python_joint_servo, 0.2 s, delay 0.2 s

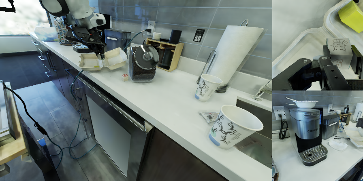R joints -64 -1 51 -142 41 158 -69, 536 -116 106, 40 15 -91, -33 94 2, 30. Camera 202 -706 298, 64 54 -55, 68 -72 9
arm.servo_j([-1.118, -0.023, 0.884, -2.472, 0.711, 2.759, -1.203])
arm.gripper.move(0.030)

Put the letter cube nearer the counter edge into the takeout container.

arm.servo_j([-1.048, -0.107, 0.918, -2.474, 0.731, 2.692, -1.177])
arm.gripper.move(0.000)
